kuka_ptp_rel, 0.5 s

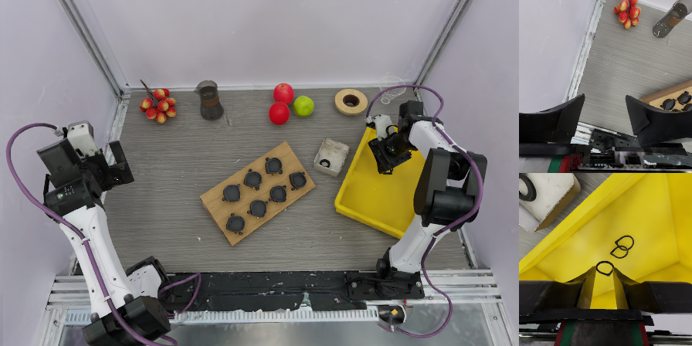R joints -11 103 71 -43 -10 -38, 352 -367 66, 28 12 -95, 48 -88 3, 36. L joints 30 52 60 -49 12 6, 235 406 253, 75 19 -63, 29 -96 5, 84. Camera -173 15 951, 50 1 -87, -1 -100 -2

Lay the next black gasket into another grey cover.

R: PTP_REL {A1 21.49, A2 -7.11, A3 -0.61, A4 -0.45, A5 4.12, A6 21.99}
R: GRIP(29.8)
